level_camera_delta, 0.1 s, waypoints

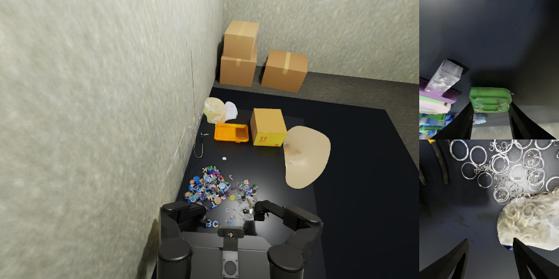R 344 1365 381, 8 100 -1, 6 1 100, 53. L -110 1456 420, -35 91 21, -50 1 -87, 39. Camera 1472, 0 79 62, 100 0 0

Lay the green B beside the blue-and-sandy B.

R500500500500500500501 L498485503498500500489
